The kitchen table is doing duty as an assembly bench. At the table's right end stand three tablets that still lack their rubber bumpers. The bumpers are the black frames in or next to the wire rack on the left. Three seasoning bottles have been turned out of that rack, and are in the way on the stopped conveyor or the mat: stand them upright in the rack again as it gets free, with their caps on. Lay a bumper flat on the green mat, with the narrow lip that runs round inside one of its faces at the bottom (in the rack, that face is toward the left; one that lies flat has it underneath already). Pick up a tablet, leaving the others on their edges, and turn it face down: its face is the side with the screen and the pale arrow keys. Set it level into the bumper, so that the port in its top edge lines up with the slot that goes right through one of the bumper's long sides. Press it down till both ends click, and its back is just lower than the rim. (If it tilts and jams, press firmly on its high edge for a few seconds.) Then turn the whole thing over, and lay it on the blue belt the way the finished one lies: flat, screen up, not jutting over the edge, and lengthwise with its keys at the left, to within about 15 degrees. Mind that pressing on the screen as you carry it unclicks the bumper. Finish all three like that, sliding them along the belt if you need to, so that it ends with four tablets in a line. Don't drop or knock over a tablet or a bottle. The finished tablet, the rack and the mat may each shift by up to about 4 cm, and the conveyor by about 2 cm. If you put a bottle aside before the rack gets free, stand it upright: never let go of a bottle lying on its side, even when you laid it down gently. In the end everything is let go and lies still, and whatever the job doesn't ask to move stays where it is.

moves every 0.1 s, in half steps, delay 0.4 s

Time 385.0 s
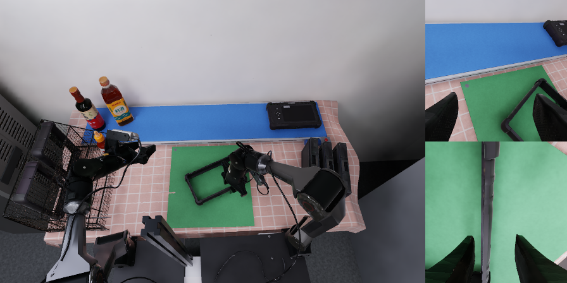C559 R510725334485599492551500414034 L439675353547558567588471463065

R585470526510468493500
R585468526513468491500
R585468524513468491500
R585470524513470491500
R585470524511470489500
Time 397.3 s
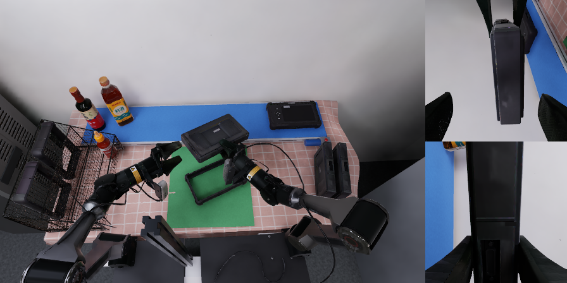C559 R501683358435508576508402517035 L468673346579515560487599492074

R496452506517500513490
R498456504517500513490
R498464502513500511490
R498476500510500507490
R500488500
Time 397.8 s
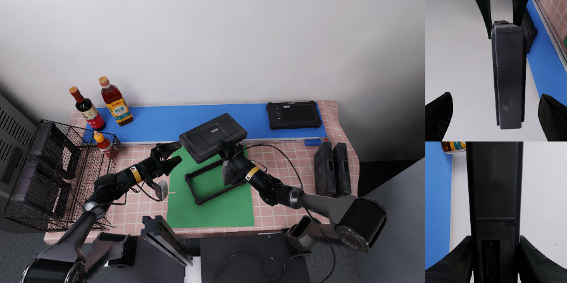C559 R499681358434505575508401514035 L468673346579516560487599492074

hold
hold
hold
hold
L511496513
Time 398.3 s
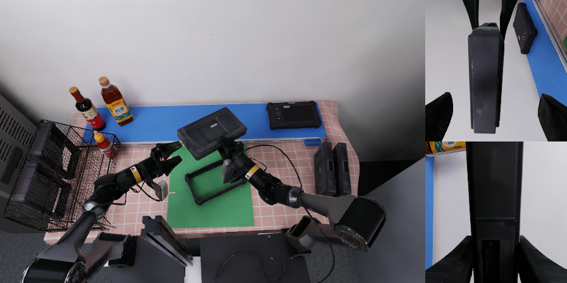C559 R499676358434496575513401507035 L468673346579516560487599492074

L523494525502500500500
L519494523
L517496527504496502494
L519498527502496502494
L521496527
L511496521
L509498516502496500486
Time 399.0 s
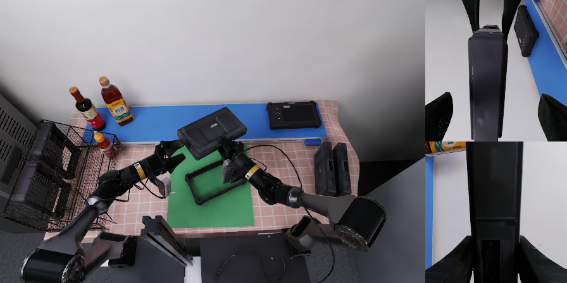C559 R499676358434496575513401507035 L471673348580516558487599492073

L509498514502496500486
L511498517502496500493
L511498517
L511500517
L509500514
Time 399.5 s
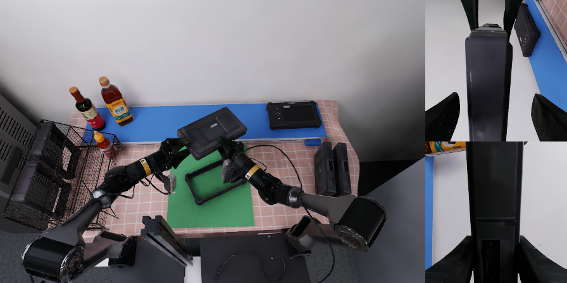C559 R499676358434496575513401507035 L475674351580516558486599492059

L505498512
L502496508
L500496506502498500460
L498498506502498500460
L498498504502498500460
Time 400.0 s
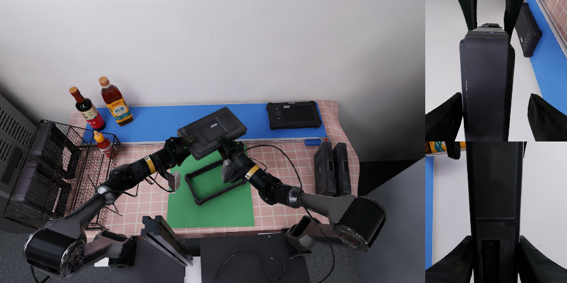C559 R499676358434496575513401507035 L478674353579516559486599492056

R500496500 L498502504500498502466
R500496500 L498502504500498502466
L498502504500498502466
L498502504
L498500504
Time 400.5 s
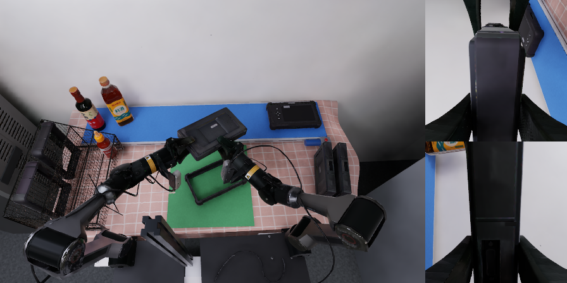C559 R499677358434497575512401507035 L478674354579515559487599493035

L498502504
L498502504
hold
R500498500500500500540
R500496500500500500540
R500500500498500500538
R500508500496500498518 L500492498
R500516500 L500488496
R498516500 L502488496
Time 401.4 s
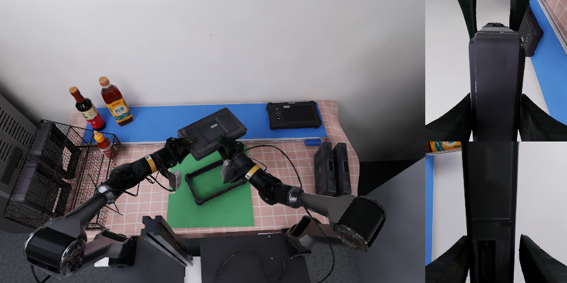C559 R499676358434496575513401506051 L478674354579516559486599492035

R500516500 L502488496
R498514498 L502488496
R500514500 L502490496
R500514500 L502490496
R521518481494500496500 L502490496
R544522460490502495500 L502490496
R561528445488502495500 L502490498
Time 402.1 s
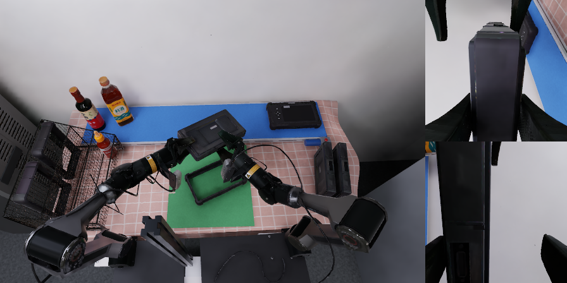C559 R499674358434494575514401505080 L478676355578518560484598491035

R548530460490504493500 L500494500
R551542481476508495500 L500494500
R560558495462514494500 L504490496
R568566502452516498460 L506490496
R568570506446520499460 L506490496
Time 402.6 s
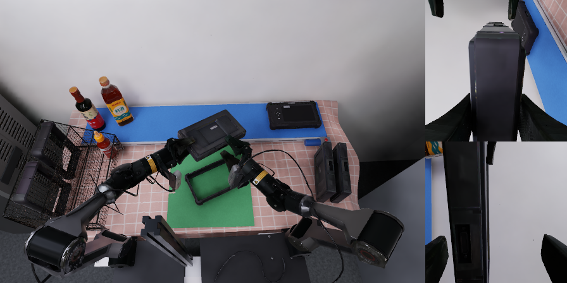C559 R505673352434494575516402507080 L478676354578518559484598492035

R564570505444520501460 L502500492
R558568505446520501460 L501510488498504498490
R554560507446522503467 L501518482496504500490
R550556507448522503485 L501522480494506500490
R546554506448522503500 L501526480492506502490
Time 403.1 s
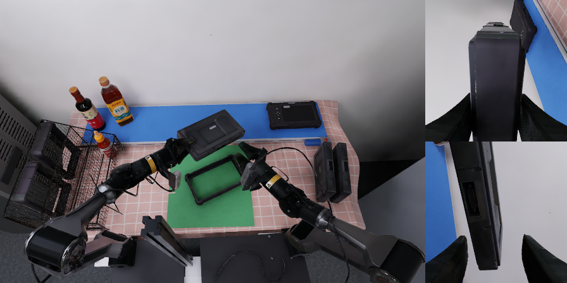C559 R517678351442509581521406526040 L477676355578518560483598491035

R542556506448524503500 L501526478492506502490
R538556506448524503500 L499526478492506500490
R534556508448524503500 L499526478492504500490
R530558510448524501500 L499526480492504500490
R529564512448524499500 L499526480492506502490
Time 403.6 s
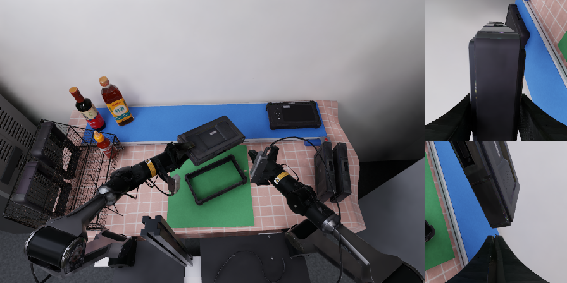C559 R527685352453533582531419550000 L477680352579521557482598489035

R527566511446524499500 L499526478494506502490
R524566509446522501500 L499526478492506500490
R520564507446522501500 L499528478492506500490
R518562505446522503500 L499528478492506502490
R516562505446524505500 L499530478492506502490
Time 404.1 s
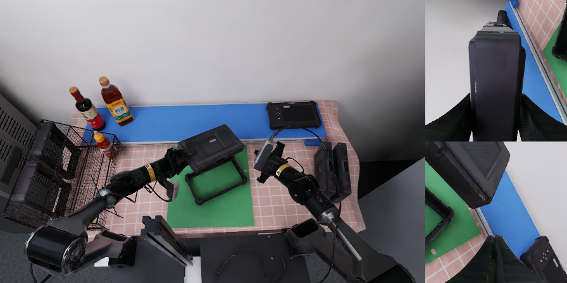C559 R533691355463554576546439565000 L476686348580525555480597484035

R516562503446522503500 L499532478490506501490
R516562501444522503500 L499534476490506501490
R518558499446524503500 L499534476490506501490
R518558499446524503500 L499534476490506501490
R516558499446524505500 L497534476490506503490
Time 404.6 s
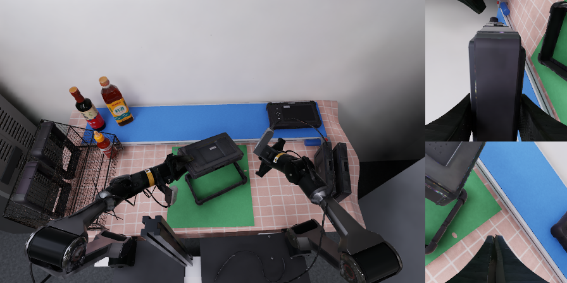C559 R536699358472575560558464573000 L476690345581528551479596481035

R512558499444524505500 L497536476490508503490
R508556498444524505500 L499536476490508503490
R500556498444522503500 L499536474488506501490
R492554496444522503500 L499536474488506501490
R476550493444522503500 L497534474488506501490
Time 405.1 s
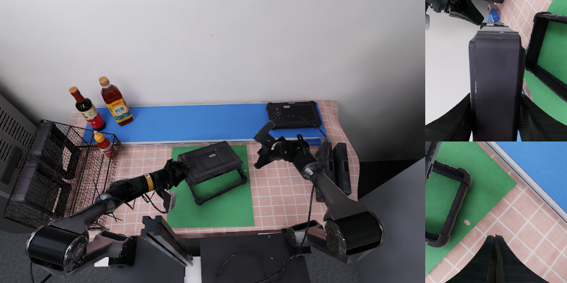C559 R538707361476589539571489569000 L475695341582532548477594477035

R467546488448520503500 L499532476488506501490
R471538484458514502500 L499526478490506499490
R473532479464508500500 L501518484492506500490
R475528477470506498500 L503514488494504500490
R477526477472504499500 L503510488
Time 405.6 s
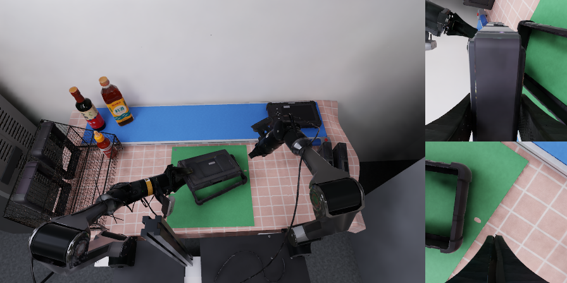C559 R536714364477597513582511556000 L474700337582536544474593472035

R481526475474502499500 L503510490
R485524477476502499500 L502510492
R485524477476502499500 L503510490
R487522477478502499500 L502508492
R487522477478502497500 L500506494
